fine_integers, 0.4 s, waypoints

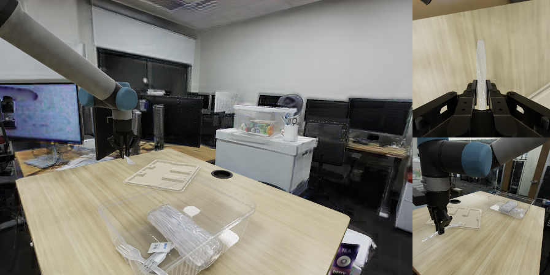R 618 184 58, 1 -1 -100, 96 -27 2, 12. Camera 141 -596 340, 79 57 -22, 59 -80 5
61806,18444,5774,24846,18916,6,1184

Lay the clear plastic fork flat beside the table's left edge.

61241,21298,4947,23446,20847,13,1
